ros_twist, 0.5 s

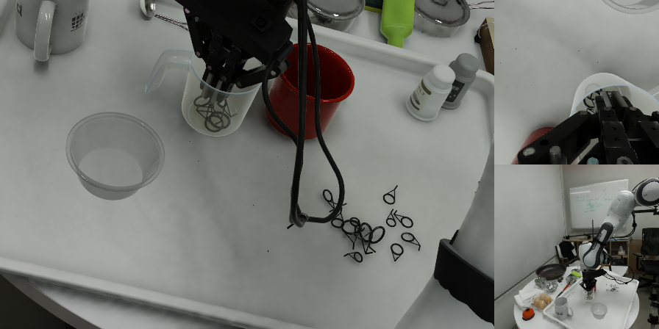R 538 133 61, -9 5 -99, 46 89 0, 8. Camera -93 177 705, 64 -11 -76, 14 -95 26

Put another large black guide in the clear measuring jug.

twist: {linear: {x: -0.001, y: -0.001, z: 0.083}, angular: {x: 0.00, y: -0.01, z: -0.05}}
gripper: {position: 0.019}
